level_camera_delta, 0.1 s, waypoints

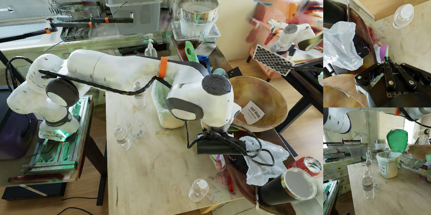R 206 643 300, 22 98 -2, -97 22 9, 5. Camera 880, 0 80 60, 100 0 0

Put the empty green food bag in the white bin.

R455429528500502500496
